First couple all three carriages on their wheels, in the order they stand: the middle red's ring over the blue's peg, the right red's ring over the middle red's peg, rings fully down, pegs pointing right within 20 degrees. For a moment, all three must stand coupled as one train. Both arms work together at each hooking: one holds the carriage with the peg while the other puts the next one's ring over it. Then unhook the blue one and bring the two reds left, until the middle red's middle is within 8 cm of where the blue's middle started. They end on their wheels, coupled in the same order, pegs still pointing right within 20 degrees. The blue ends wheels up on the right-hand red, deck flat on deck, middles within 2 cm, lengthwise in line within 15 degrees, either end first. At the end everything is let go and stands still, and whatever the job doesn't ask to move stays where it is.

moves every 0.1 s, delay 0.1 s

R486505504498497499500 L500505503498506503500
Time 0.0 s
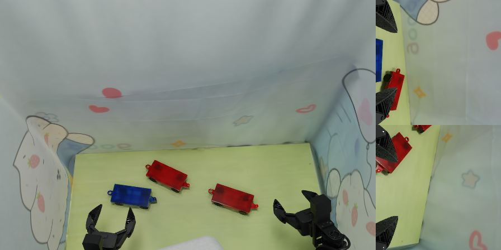C561 R575783339476559577596500529093e567773221 L435783333513529595599499487093e423756187

R473511508497494497500 L500511505495511506500
R474509508498494498500 L497509506496509506500e461499513
R474510507497494498500 L498507506497510506500e459497515
R471512509497493497500e517499513 L499512506496513508500
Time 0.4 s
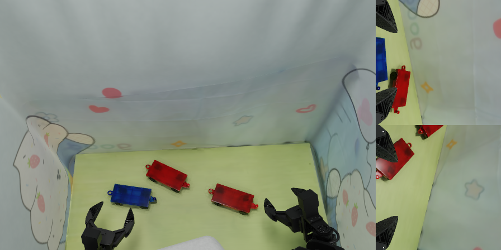C561 R566787342473563573593499536093e570773224 L436787335524535590596505472093e413757191

R474509507498494498500 L498509505497509506500
R476510506497494498500 L498509506496509505500
R471512509496493497500 L500512506495512506500
R475508508498495498500 L497508506497509506500
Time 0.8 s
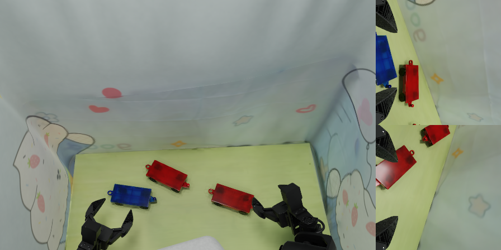C561 R555792345469567567590497544093e575772229 L436792337535543583590511457093e402756199

R474508508498494498500 L497509506496510506500
R470512509497493497500 L499512506495513507500
R476509508498495497500 L497508507497509506500
R475509507497495498500 L498509505496509506500
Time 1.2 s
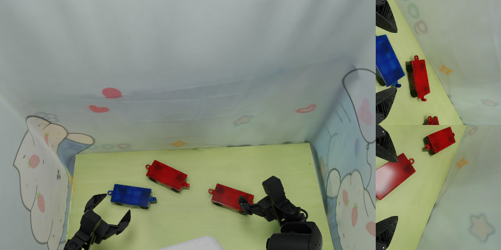C561 R545796348466570563586496551093e577773238 L435795339542550575582515444093e392755208

R471511509496493497500 L500513505495512507500
R476508508498494497500 L498509506497509506500
R476508508498494497500 L499510505496510505500
R471512509497493497500 L500512505495513506500
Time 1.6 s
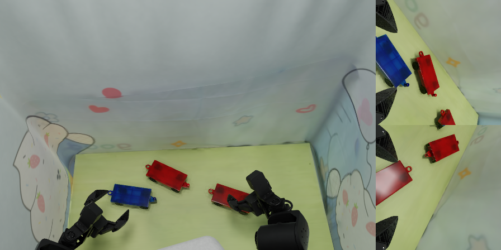C561 R535800351464575556581495558093e577773246 L436800340549559565571517431093e385752217

R476508508498495498500 L497509506497509506500
R476509507497495498500 L498510506496509506500
R470512509497493497500 L501513505494513507500
R475508508498494497500 L498509506496510506500
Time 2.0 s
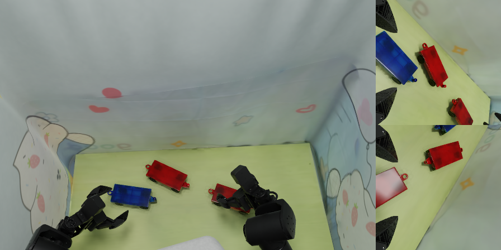C561 R525805354462578550576495565093e575772256 L435804342553567552557518420093e379748227

R475509508497495498500 L498509506497509506500
R471511510497494497500e483498524 L499513505495512507500
R475509507498494498500e484499518 L498509505496510505500
R474509506497494498500 L498509506497509505500
